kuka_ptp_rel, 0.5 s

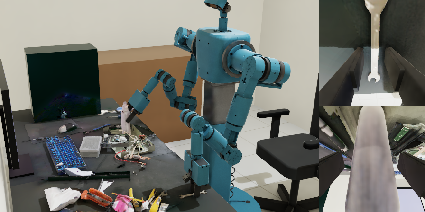R joints 114 -108 43 105 -25 -105 38, 462 -169 102, 65 1 -76, 0 100 0, 72. L joints -103 -94 88 -122 7 134 6, 357 488 14, 0 1 -100, 0 -100 -1, 28. Camera 939 1681 863, -32 -88 -34, -94 34 0

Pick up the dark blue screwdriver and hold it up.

R: PTP_REL {A1 1.42, A2 -1.40, A3 -3.60, A4 8.21, A5 -1.21, A6 -11.77, A7 -0.31}
R: GRIP(43.8)
L: PTP_REL {A1 -5.36, A2 -1.72, A3 -1.46, A4 -1.86, A5 4.68, A6 6.68, A7 4.73}
L: GRIP(29.1)
